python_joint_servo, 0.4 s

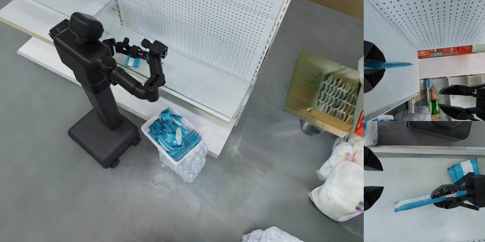R joints 87 -89 -94 -141 -19 36 69, 348 -263 197, 14 30 -95, 97 16 19, 24. L joints -6 18 -36 -103 7 2 -32, 398 -125 100, 35 -94 -5, -93 -34 -12, 9. Camera -527 -1177 1715, 37 28 -89, 64 -77 2
right.servo_j([1.524, -1.551, -1.634, -2.452, -0.335, 0.623, 1.211])
right.gripper.move(0.024)
left.servo_j([-0.097, 0.322, -0.624, -1.805, 0.127, 0.040, -0.564])
left.gripper.move(0.009)

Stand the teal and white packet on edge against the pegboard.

right.servo_j([1.529, -1.089, -1.572, -2.597, -0.406, 0.691, 1.055])
left.servo_j([-0.314, 0.254, -0.585, -1.611, 0.229, 0.190, -0.570])
left.gripper.move(0.000)
